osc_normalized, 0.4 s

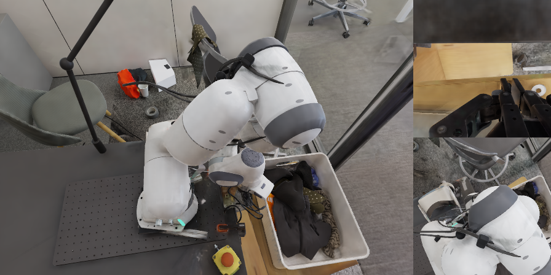R 268 48 59, 6 -1 -100, -3 100 -1, 10. Camera 76 -287 1028, 5 56 -83, 100 -9 0

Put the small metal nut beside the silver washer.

[0.001, 0.003, 0.000, 0.000, 0.000, 0.000, 0.99]
